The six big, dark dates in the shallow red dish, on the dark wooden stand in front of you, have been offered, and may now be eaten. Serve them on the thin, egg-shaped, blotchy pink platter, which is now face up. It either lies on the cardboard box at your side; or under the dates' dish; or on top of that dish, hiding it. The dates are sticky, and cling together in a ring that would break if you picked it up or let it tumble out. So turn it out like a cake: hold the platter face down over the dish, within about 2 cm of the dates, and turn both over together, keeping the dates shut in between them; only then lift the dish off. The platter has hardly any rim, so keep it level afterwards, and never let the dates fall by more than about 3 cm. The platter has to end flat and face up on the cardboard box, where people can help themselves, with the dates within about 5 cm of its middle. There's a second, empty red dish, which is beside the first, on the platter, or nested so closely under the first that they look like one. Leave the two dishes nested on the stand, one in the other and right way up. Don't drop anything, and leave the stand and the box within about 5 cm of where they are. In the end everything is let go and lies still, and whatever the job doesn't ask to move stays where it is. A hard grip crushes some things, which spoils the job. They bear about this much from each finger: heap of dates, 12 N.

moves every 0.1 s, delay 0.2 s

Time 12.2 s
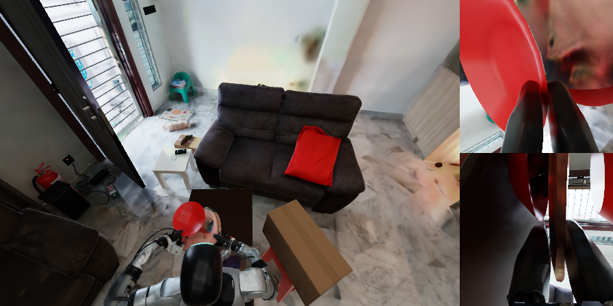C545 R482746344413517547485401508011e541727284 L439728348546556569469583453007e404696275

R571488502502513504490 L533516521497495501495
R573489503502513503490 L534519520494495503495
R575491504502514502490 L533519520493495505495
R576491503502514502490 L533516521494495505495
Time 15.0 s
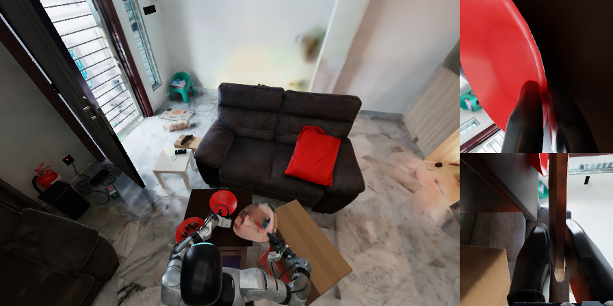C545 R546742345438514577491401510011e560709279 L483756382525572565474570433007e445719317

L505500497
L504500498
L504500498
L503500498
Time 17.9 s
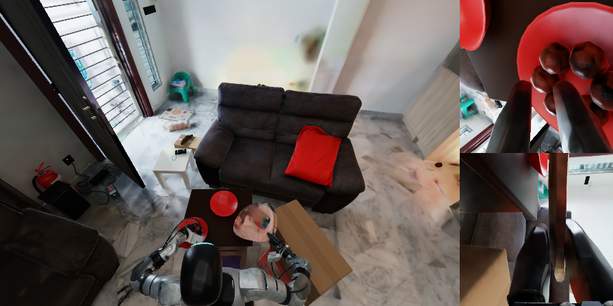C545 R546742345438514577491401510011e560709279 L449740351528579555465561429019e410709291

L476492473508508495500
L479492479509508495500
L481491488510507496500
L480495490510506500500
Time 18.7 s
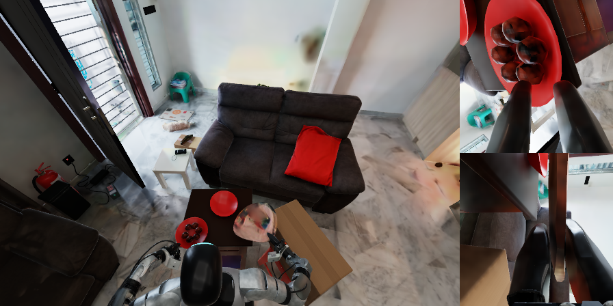C545 R546742345438514577491401510011e560709279 L432742331541570558462571441019e406696263

L495507494
L496506496
L497504497
L498504497
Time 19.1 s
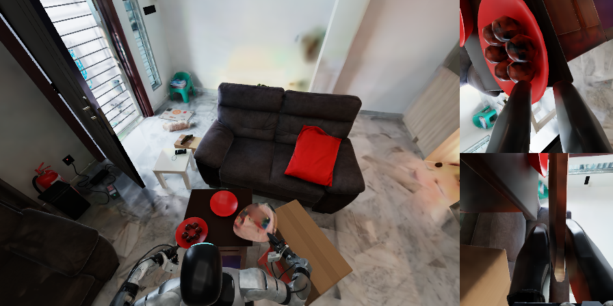C545 R546742345438514577491401510011e560709279 L431744330542570559460572443019e407697261

L498503497
L498503497
L498502498
hold
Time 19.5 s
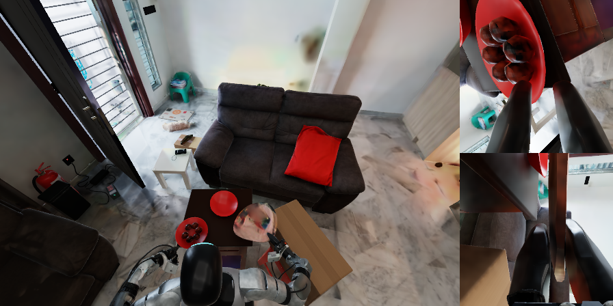C545 R546742345438514577491401510011e560709279 L431745329542570558460571442019e407697261

hold
hold
hold
hold
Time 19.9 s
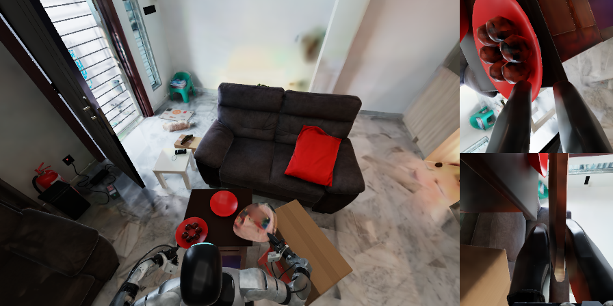C545 R546742345438514577491401510011e560709279 L430745329541571558460571442019e406697262

L499502504
L497504508
L499511513
L501517515
L506522514
L508525511
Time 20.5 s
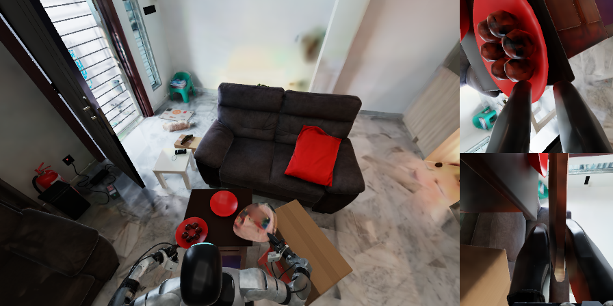C545 R546742345438514577491401510011e560709279 L430746334542569559459572444019e406698265

L509524507
L507522505
L505517502497500501500
L504513501
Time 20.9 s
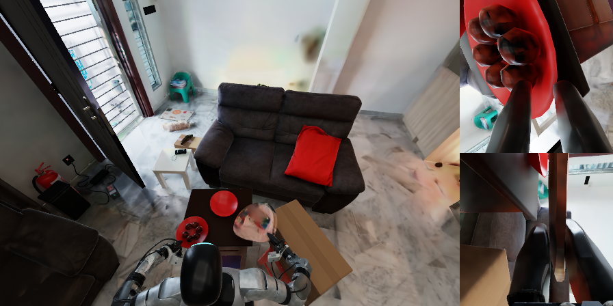C545 R546742345438514577491401510011e560709279 L433753339542569559460572443019e406704271

L503506501
L502503501
L501501500499500500482
L501501500500500500482
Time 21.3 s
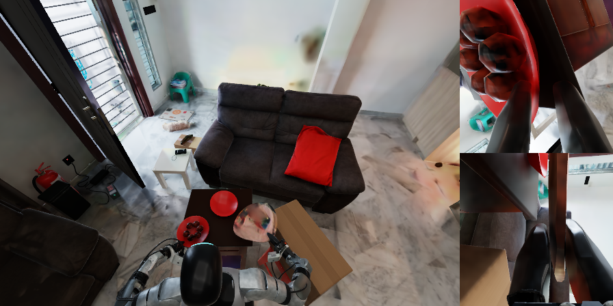C545 R546742345438514577491401510011e560709279 L434756340542570558460571442019e406707272

L500502498499500500492
L500503498498500500495
L500503498498500500495
L499503498498500501495
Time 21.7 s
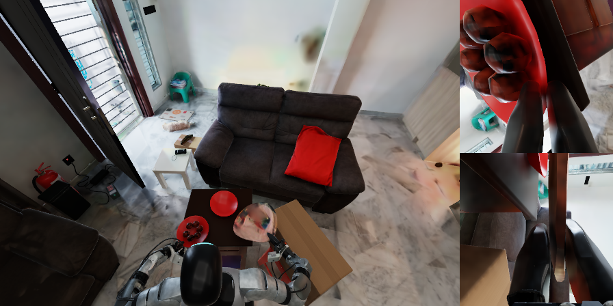C545 R546742345438514577491401510011e560709279 L435755340542569559461572443007e406707272

L500503497
L500503497
L500503498
L500503498
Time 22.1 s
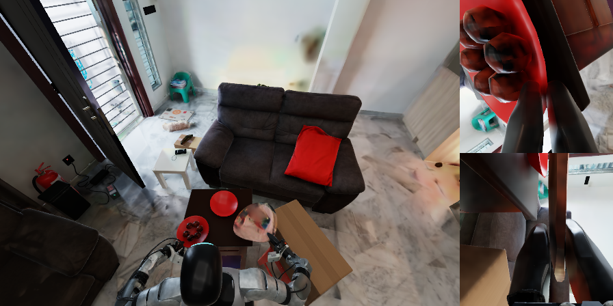C545 R546742345438514577491401510011e560709279 L435755340542569558460572443007e406707272

L500503497
L500503497
L500503497
L500503498
L500503498499500500514
L500503499499500500507
L501503501
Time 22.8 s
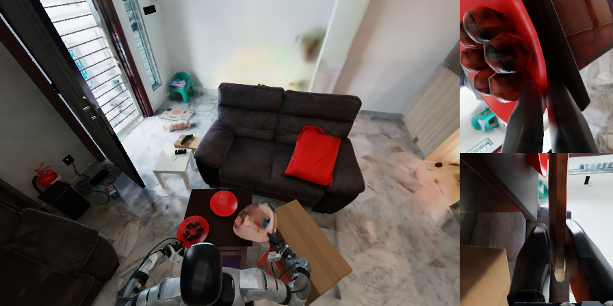C545 R546742345438514577491401510011e560709279 L435755340542570558460572443009e406707272

L502501504
L502501504
L502501503
L502500502
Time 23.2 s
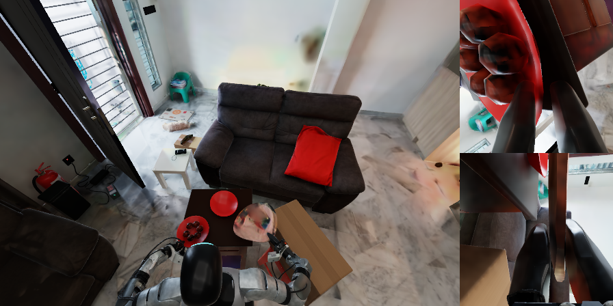C545 R546742345438514577491401510011e560709279 L435756341541571557460571442014e407708273

L501500502
L501499501501500500487
L501499501501500500487
L500500500500500500495
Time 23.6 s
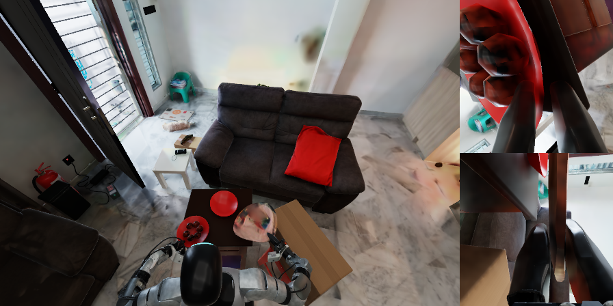C545 R546742345438514577491401510011e560709279 L435756342542570558461571442007e407708273

L500500500500501500495
L500500500500501500495
hold
hold
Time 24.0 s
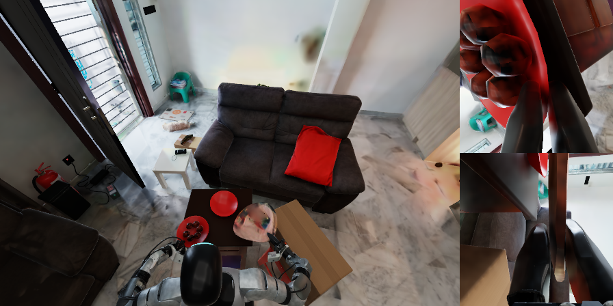C545 R546742345438514577491401510011e560709279 L435756342542570558461571442007e407708273

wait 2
R501492500499500500490 L500494500
R502485499499501500490 L499487500
R496474505497502503490 L500483499500504499495
R488467513497503507490 L502478501502507498495
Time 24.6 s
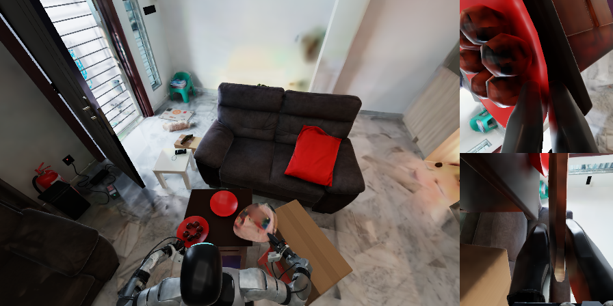C545 R547740344438516577490401513011e560708278 L435756341541572556458570441007e406707274

R477461525494503516490 L503479501503512497495
R470461533491503522490 L503480501504515497495
R466465534486502527490 L502482499504516496495
R465470531482500529490 L501483496504516496495
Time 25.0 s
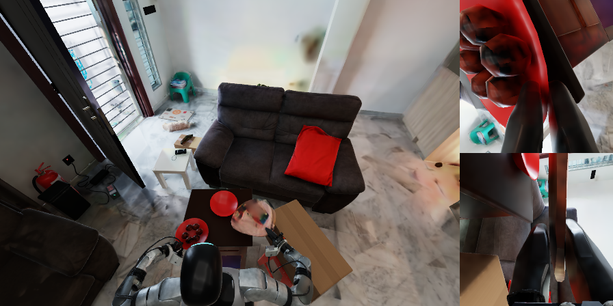C545 R541729351439514578503402520011e561706278 L433752339546574549450567446007e405703275

R467474526480499529490 L499485496504514496495
R468476523479497528490 L497485496504513496495
R470478518478495527490 L496488497503511497495
R471478516477494527490 L496490496502510497495
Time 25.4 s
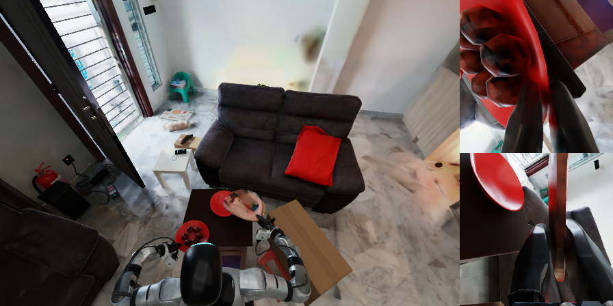C545 R530720360435511575529412538011e562704283 L433750336554573542443568454007e404701277

R473479511477493526490 L496492497502508497495
R474480509477491525490 L496492497503507497495
R474481506477490524490 L497492499503506497495
R475482505477490524490 L497491501503506497495
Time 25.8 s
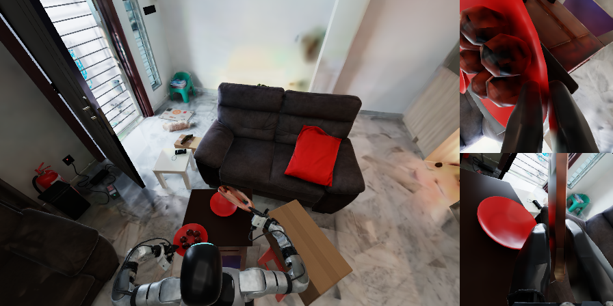C545 R519711367426508566550441563011e562702291 L430749332559573533438568461007e404700279

R476486501476489523490 L498490503504505496495
R476486500477488522490 L498491502503505496495
R477489498476488521490 L499492502503505497495
R478491497475488520490 L499491504504504497495
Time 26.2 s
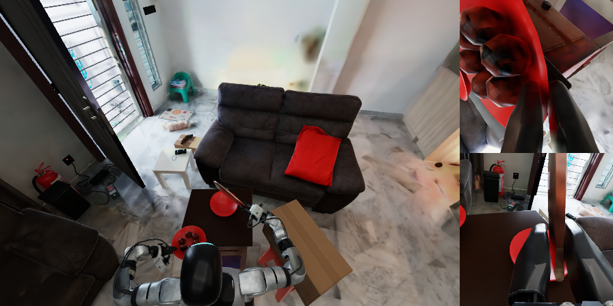C545 R511705368416504555552476582011e561702298 L428750330562573528436568465007e404701281

R478494495475487519490 L499492503503504497495
R478494493475487519490 L500491504504504497495e499493506
R478496492475486518490 L501490505504504497495e499491507
R477497490475486518490 L501492503503504497495
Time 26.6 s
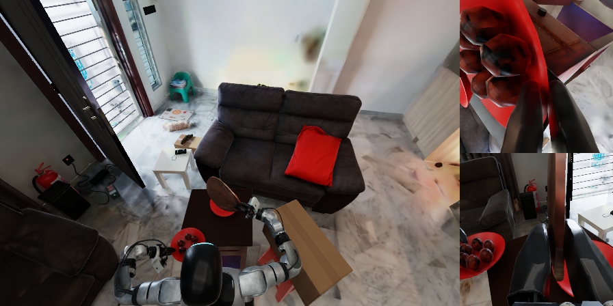C545 R504703367410500544544509589011e559702303 L427749330564573526434568469007e405702282

R477499489475485517490 L504493504503504496495
R477502487474485516490 L502493504502504497495
R476505485473484514490 L503493504502504497495
R476508483473484513490 L503492504503504497495e500492506
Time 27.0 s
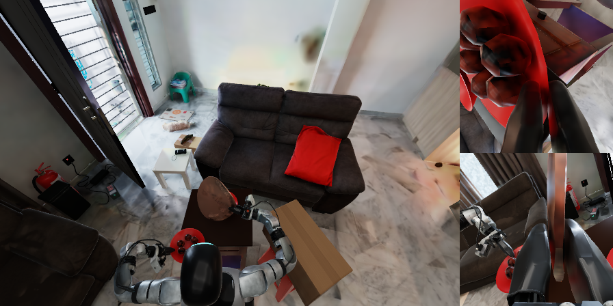C545 R496704363405493529522548585011e555704308 L426749330565573522432568473007e404700285

R475512480473483511490 L504493504503504497495e499490506
R474515478473483510490 L505494504503505497495
R473520474473483508490 L507495504503505496495
R473523472473483506490 L505494504503505497495
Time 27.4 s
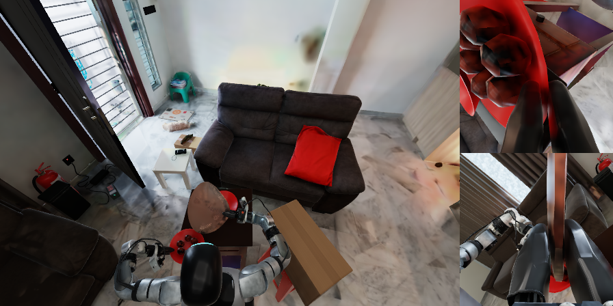C545 R488710357402489515501576565011e550707312 L427749330566573519431569476007e405699287

R473525470474483504490 L506493505503505497495
R474526470476483503490e478519504 L506492506503504496495
R477524470479485502490e479519501 L506493506503504496495
R481525472482487500490 L505492506503504496495e500493506
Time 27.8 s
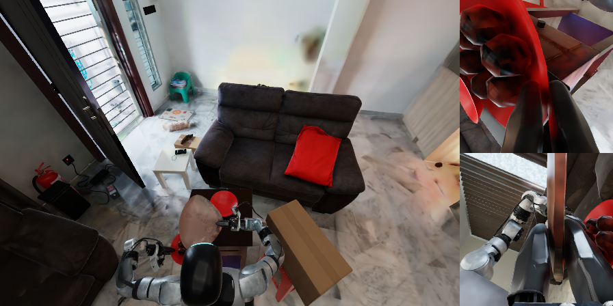C545 R479720347401487501488593536011e545712313 L427749329567573515430569481007e405698289

R486521478486490498490 L505492507503503497495e500492506
R485518479488491499490 L505492506503502497495
R488513483492493500490 L506493505502501496495
R490510486494494500490 L506490507504501495495
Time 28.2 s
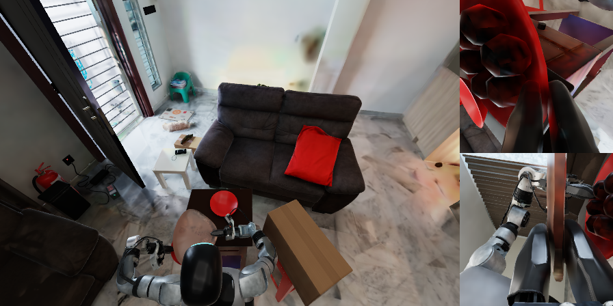C545 R473729339401488492487598515011e540717313 L427749330567573512429568484007e405697290

R493504491497496501490 L505490507504501496495
R495500494498497501490 L504492506503500497495
R496497497 L504491507503500496495
R496496497 L504492506503500496495
